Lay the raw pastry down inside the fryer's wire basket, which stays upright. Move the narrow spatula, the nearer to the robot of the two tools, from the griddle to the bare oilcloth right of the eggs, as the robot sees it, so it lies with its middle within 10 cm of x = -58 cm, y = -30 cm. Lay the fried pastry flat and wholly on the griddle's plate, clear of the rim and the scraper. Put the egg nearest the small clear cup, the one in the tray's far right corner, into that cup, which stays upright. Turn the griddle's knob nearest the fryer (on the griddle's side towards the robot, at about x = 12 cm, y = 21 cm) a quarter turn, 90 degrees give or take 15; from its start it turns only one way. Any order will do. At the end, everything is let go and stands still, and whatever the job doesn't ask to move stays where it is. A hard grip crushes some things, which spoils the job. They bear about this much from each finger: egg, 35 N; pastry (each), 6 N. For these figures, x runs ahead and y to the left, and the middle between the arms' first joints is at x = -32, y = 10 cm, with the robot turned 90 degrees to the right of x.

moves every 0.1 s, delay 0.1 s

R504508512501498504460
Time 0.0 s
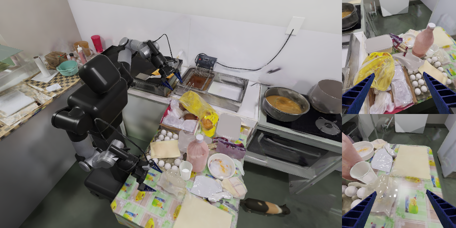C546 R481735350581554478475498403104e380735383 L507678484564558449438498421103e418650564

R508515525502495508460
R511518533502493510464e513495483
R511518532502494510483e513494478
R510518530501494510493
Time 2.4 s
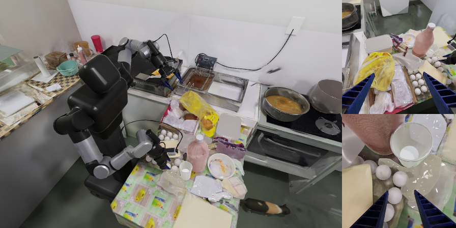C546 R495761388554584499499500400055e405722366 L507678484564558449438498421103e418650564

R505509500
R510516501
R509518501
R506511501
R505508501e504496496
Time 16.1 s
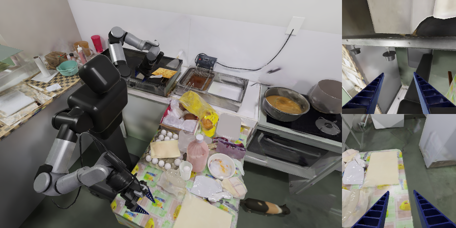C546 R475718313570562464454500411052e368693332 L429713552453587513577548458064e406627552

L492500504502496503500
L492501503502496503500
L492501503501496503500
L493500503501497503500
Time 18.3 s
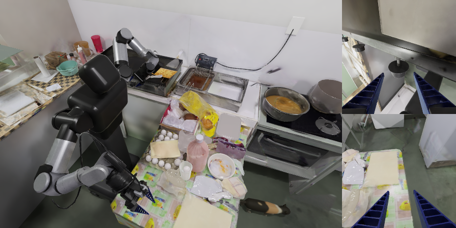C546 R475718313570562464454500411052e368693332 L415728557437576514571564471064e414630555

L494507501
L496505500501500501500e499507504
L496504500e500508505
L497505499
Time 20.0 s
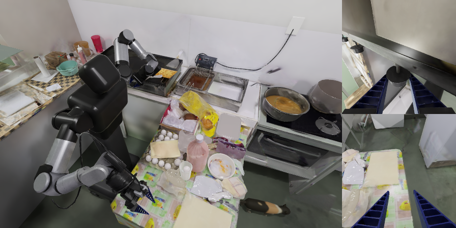C546 R475718313570562464454500411052e368693332 L411732558435574515569567472043e414632557

L501500500497500493490
L501501499494500486490
L501501499493500482490
L501501499493500482490
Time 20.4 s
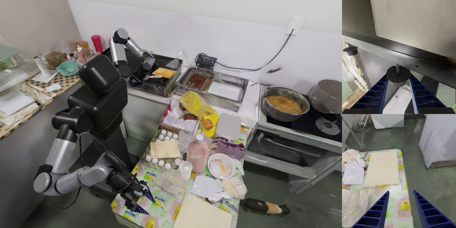C546 R475718313570562464454500411052e368693332 L411732557448585510579552468043e402630553

L501501499493500482490
L502501499493500482490
L501501499493500482490
L501500499493499482490
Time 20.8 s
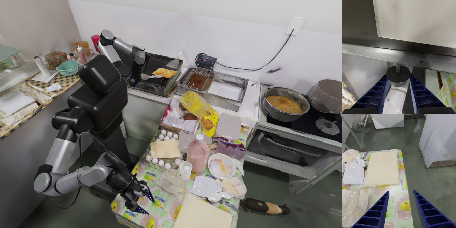C546 R475718313570562464454500411052e368693332 L412732557469595502588530463043e383631545

L502500499492499482490
L502500499492499482490
L502500500493499481490
L502500500493498481490
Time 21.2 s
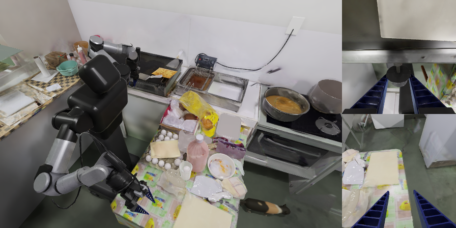C546 R475718313570562464454500411052e368693332 L413733557494599491592502461043e367638535

L501500500492498482490
L501500500492499482490
L501500500492499482490
L501500500493499482490
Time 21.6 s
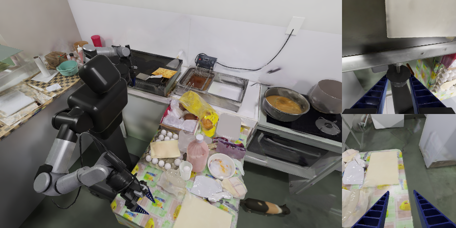C546 R475718313570562464454500411052e368693332 L413732557521596480589473462043e357649528

L501499500493499482490
L501499500492499482490
L501499500492499482490e497519498
L501499500492499481490e498517500
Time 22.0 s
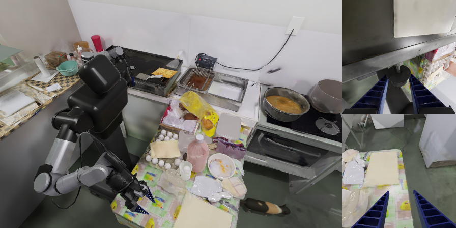C546 R475718313570562464454500411052e368693332 L414732556544585470578447467043e354660525

L501499500492499482490
L501499500492499483490
L500500501495499490490
L500500501498499497490e501500501
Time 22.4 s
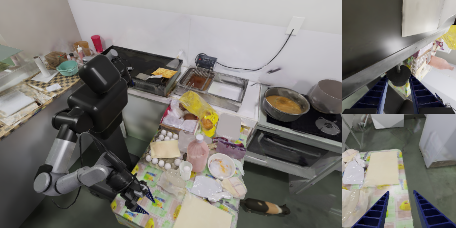C546 R475718313570562464454500411052e368693332 L414732556563568462563427473042e353668526

Le500495500
hold
hold
hold
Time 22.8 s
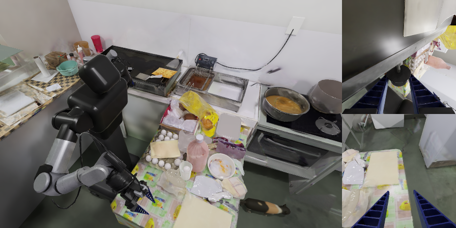C546 R475718313570562464454500411052e368693332 L414732556564567462562426474042e354668526

L499500501500499500518
L499500501500499500518
L500500501500500500516
L500500499
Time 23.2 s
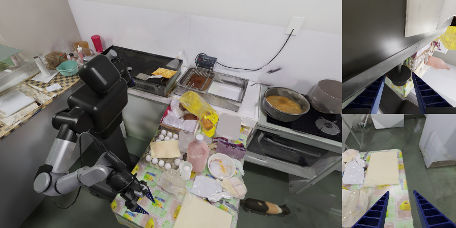C546 R475718313570562464454500411052e368693332 L414732556564567462562426475058e354668526

hold
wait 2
L493490504503500507500
L486481509506500514500
L487477511506499518500
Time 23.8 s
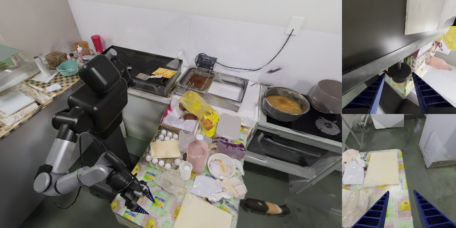C546 R475718313570562464454500411052e368693332 L412729557560572464567431474059e354664526

L492479509503498519500e512453506
L499483507499496519500e517456512
L502488505497494520500
L506490506497494519500
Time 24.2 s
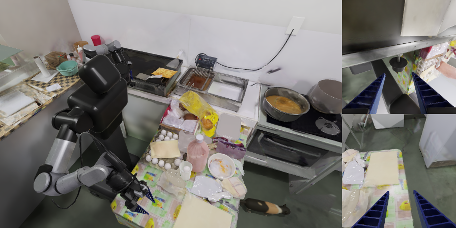C546 R475718313570562464454500411052e368693332 L410722561540586468585452477059e359647529

L508489508497495518500
L511490510497494518500
L512491511498493519500
L515493513499493519500
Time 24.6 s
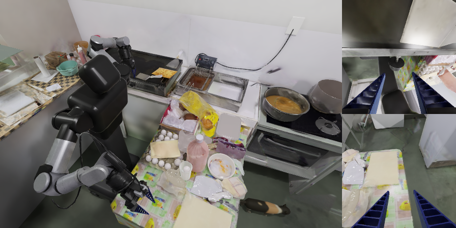C546 R475718313570562464454500411052e368693332 L413718564518592466596476488059e371636538

L517494515500493518500
L520495516501493518500
L521495517502492518500
L523495516504492517500
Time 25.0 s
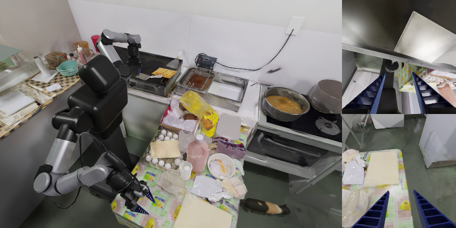C546 R475718313570562464454500411052e368693332 L421716570497594467600503499059e388629547

L524495515505492517500
L526495512506491517500
L527494511507491516500e539504511
L526493508508491514500e531506509
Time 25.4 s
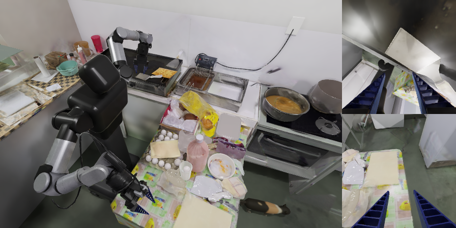C546 R475718313570562464454500411052e368693332 L430714575477593472595527514059e407626552

L528494506509491513500
L525493503511490512500
L524493500513490511500
L522492498514490509500e513506503
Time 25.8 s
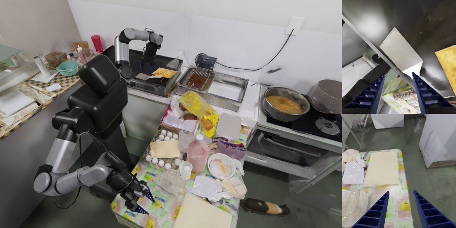C546 R475718313570562464454500411052e368693332 L442711577462591483583542536059e420628554

L522493495513490508500e509509505
L523494492513490505500
L521495491515490504500
L517495491516490503500
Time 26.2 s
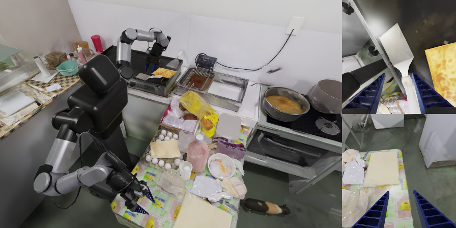C546 R475718313570562464454500411052e368693332 L450708575455589495571539559059e424629554

L516495490515491502500e502504502
L514495490516491500500e498506504
L514496488515492498500
L507497492508496499500
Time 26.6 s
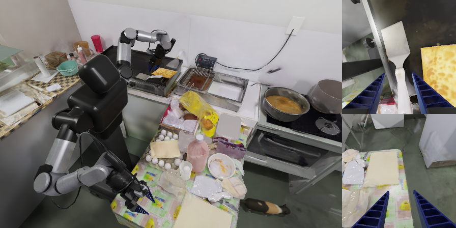C546 R475718313570562464454500411052e368693332 L456707572454588509560523576059e425629554

L505497494508496499500
L505496494510493499500e499504503
L506496493509495499500e500506504
L505499494505498499500
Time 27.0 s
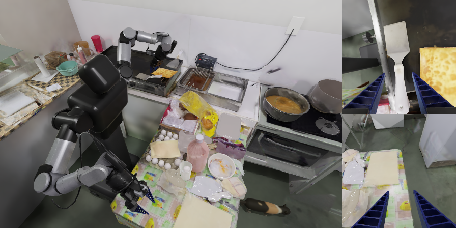C546 R475718313570562464454500411052e368693332 L457705570454587515554514583059e425629554

L503499495505498499500
L503498496506497499500
L503498496506497499500
L503498495506497499500
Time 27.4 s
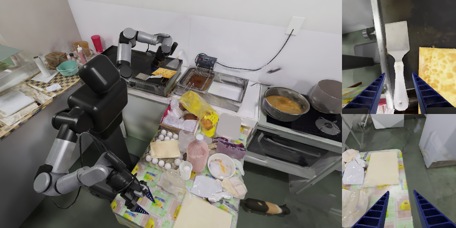C546 R475718313570562464454500411052e368693332 L458705568455587520551506586059e425630555

L503498495506497499500e502505503
L502498497504499500500e501506504
L501500498
hold
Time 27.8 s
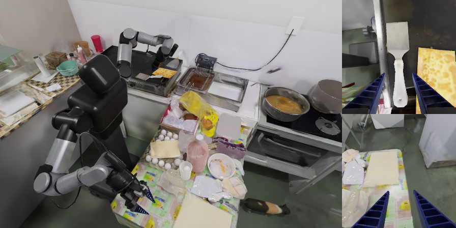C546 R475718313570562464454500411052e368693332 L459704567455586525548500588059e426631555

hold
hold
L498510501501499502500
L496520503502498504500
L496515502501499503500
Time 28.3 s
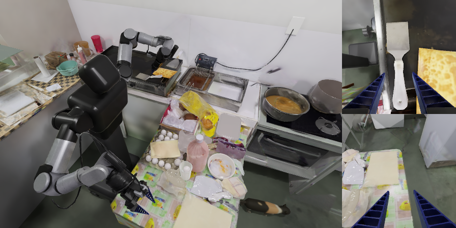C546 R475718313570562464454500411052e368693332 L458708567452584525547500588059e427631555

L497512501501499502500
L498514502
L497515501500500502500
L497511501
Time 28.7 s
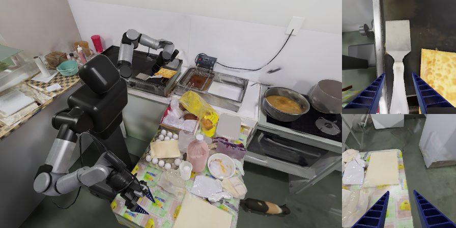C546 R475718313570562464454500411052e368693332 L458712568450583526546500589059e429632556

L498509501
L499508501501499501500e502506503
L499507500e502506503
L500506499
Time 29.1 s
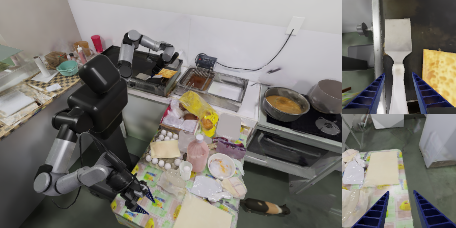C546 R475718313570562464454500411052e368693332 L457716568449582526545500589059e431634556

L500505501
L500506500
L499505500
L499503500
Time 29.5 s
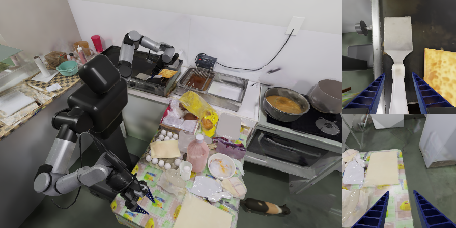C546 R475718313570562464454500411052e368693332 L457718568449582526545500589059e431635557

hold
hold
hold
L500501500500500500460
L500500500500500500460
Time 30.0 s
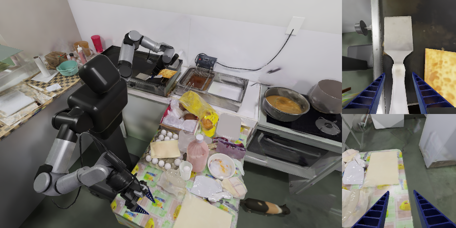C546 R475718313570562464454500411052e368693332 L457718568449582526545500589053e431635557

L500500500500500500460
L500500500500500500471
L500500500500500500471
L500500500500500500470
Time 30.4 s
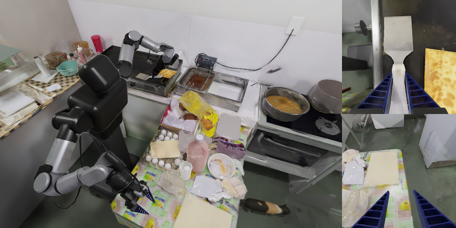C546 R475718313570562464454500411052e368693332 L457718568449582526545500589030e431634556

L500487500
L500473501500502500490
L501469502500508499490
L501472503499513498490
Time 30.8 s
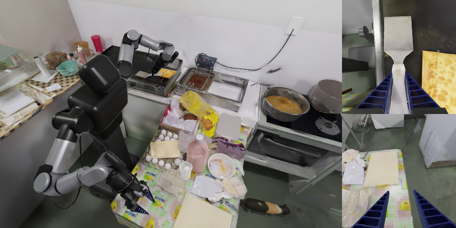C546 R475718313570562464454500411052e368693332 L456712569449582527548500588030e429633556

L501479503499516499490
L501485503499516499490
L500490503499516499490
L499491504499516498490e482490495
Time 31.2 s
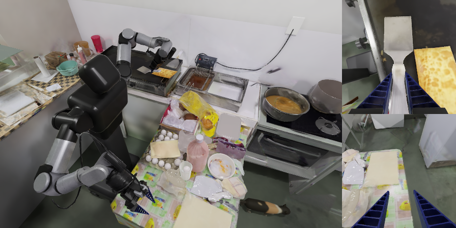C546 R475718313570562464454500411052e368693332 L457704570457583536566501575030e423631556

L500492503499516498490e482489493
L499491503500515499490
L500495502500509500490
hold
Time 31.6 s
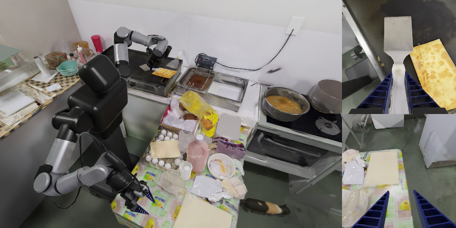C546 R475718313570562464454500411052e368693332 L456701571467584544581501559030e416628554

hold
hold
L502497501500508499490
L502494502499516499490
L501492502499519499490
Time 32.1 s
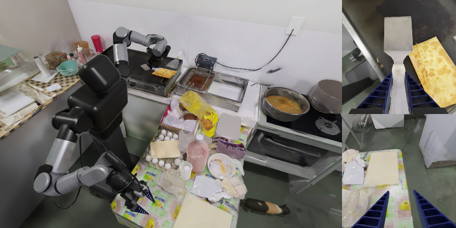C546 R475718313570562464454500411052e368693332 L457700572473584547587501549030e413628554

L502493502499519499490e477493492
L503493502499520499490e477493491
L501493502500519499490
L502493501500519499490
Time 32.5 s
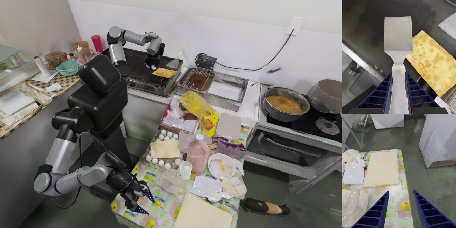C546 R475718313570562464454500411052e368693332 L458698573486585551597501525030e404627552

L502494500499520499490
L503494499499520499490
L503495499500519499490e477504493
L503495498500519499490e477505493
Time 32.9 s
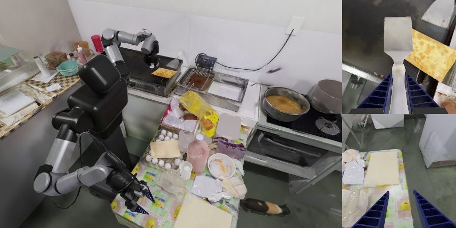C546 R475718313570562464454500411052e368693332 L459695573502586552600500495030e394630551

L502495498500519500490
L504495496500519499490
L504496496500519499490
L503497495500519499490
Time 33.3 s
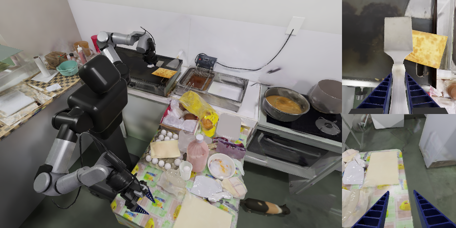C546 R475718313570562464454500411052e368693332 L460693571517586549594500467030e386634549

L503497494500519498490
L503498493500519498490
L503498492500519498490
L503498491500520498490
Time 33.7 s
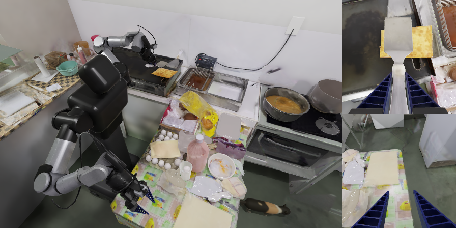C546 R475718313570562464454500411052e368693332 L462692569533585541579499438030e377643549

L504498490500520498490
L504500489500519498490
L503500488500519498490e488517495
L503501487500519497490e488517494
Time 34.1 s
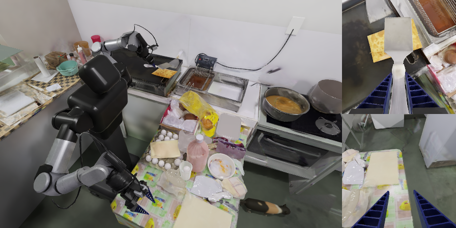C546 R475718313570562464454500411052e368693332 L463691565544584532560499420030e373651548

L503501487500518497490
L503502485499519497490
L502502484500519497490
L502503484500519497490
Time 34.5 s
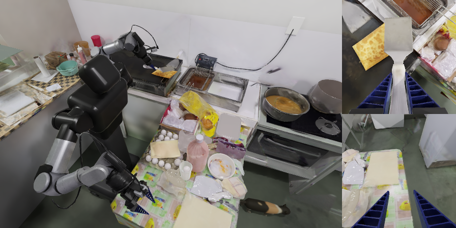C546 R475718313570562464454500411052e368693332 L464692559554582518535498406030e369659547

L502504482499519497490e495515497
L502505481499519497490e495513496
L502505481499518497490
L503506479499519497490
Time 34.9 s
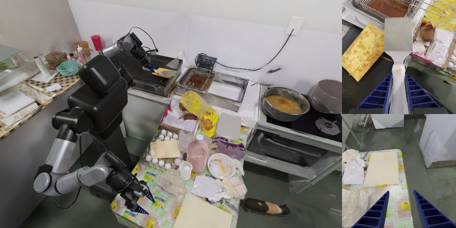C546 R475718313570562464454500411052e368693332 L465694551560580502506498400030e368666547

L502508478499519497490
L502509476498519497490
L502509475498519497490e503515502
L503510474498519497490e504513502
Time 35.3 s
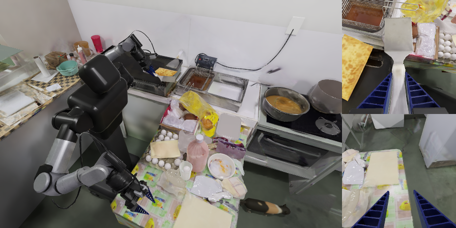C546 R475718313570562464454500411052e368693332 L466697542561577484478497403030e370674548

L503510473498519497490
L503511470497520497490
L504513469497520498490
L505514467497520498490
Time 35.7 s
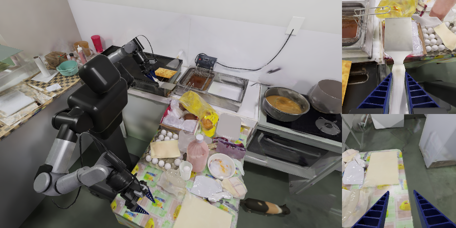C546 R475718313570562464454500411052e368693332 L467701531557574465451497413030e373680550

L505514465498520498490
L502508478498512499490
L503508478498511500490
L505511472498514499490
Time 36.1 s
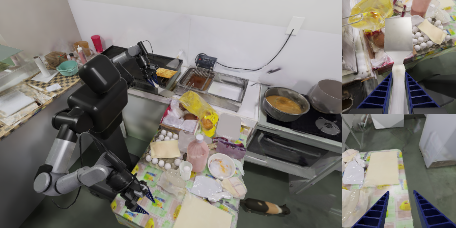C546 R475718313570562464454500411052e368693332 L469706519548572450431496427030e380685554

L505511474499513499490
L505511474499512499490
L507512469498514499490
L506512468498514500490
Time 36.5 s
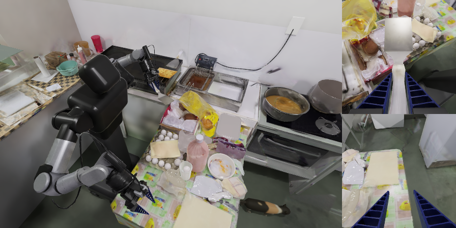C546 R475718313570562464454500411052e368693332 L471711509540571442420496440030e386688556

L506512468498512500490
L506512467499512499490
L506513465499512499490
L504508476499508500490
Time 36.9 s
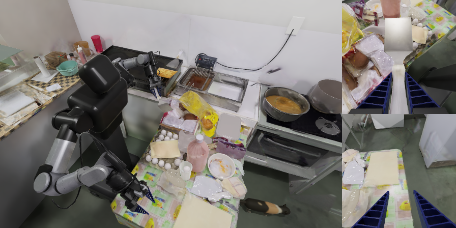C546 R475718313570562464454500411052e368693332 L474717495529570434410497457030e398689560

L503508476499508501490
L506511470499509500490
L506513465499510500490
L503508476499507501490
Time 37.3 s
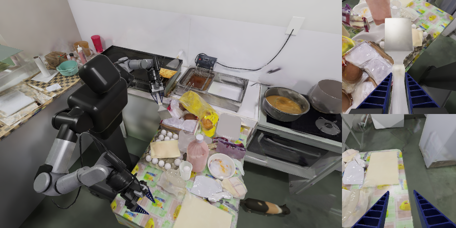C546 R475718313570562464454500411052e368693332 L476720485522569431406496466030e407688563

L502508476500506501490
L504510470500507500490
L502512464500509500490
L501508476500506500490
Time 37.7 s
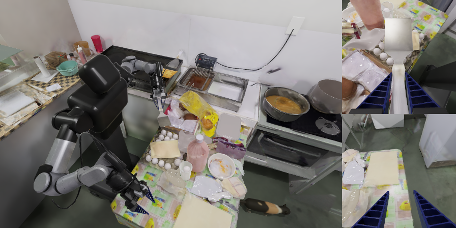C546 R475718313570562464454500411052e368693332 L478725472514570430403496477030e421686564

L501508476500505500490
L502510470500505500490
L500511465500506501490e544478494
L500507476500504501490e531482495
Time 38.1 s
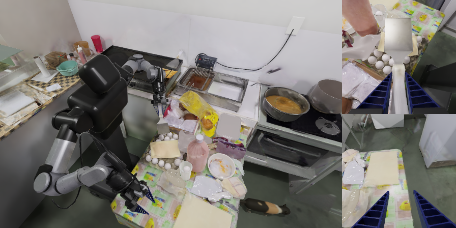C546 R475718313570562464454500411052e368693332 L478728462510570429401497483030e433682563

L500508477501504500490
L500510470501504500490
L499511466501505500490
L499507476501504500490
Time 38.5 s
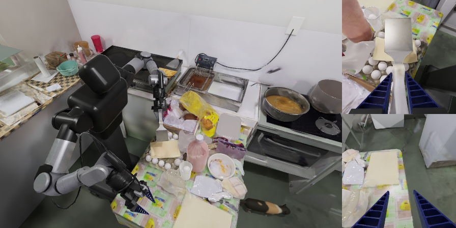C546 R475718313570562464454500411052e368693332 L478732451505571430401497489030e447677559

L498506475501504500490
L497509469501504500490
L496509463501504500490
L497505475
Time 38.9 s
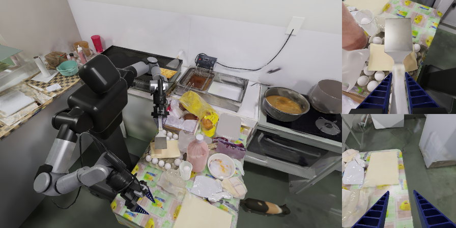C546 R475718313570562464454500411052e368693332 L478736440502572431400497494030e458684550

L497505475501503500490
L496509470502503500490
L494510464501503500490
L496507476
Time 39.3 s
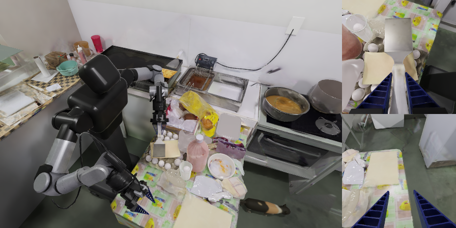C546 R475718313570562464454500411052e368693332 L477739428500574432400498498030e466693538

L495506476501502500490
L495509470502502500490
L492509465502502500490
L495507477
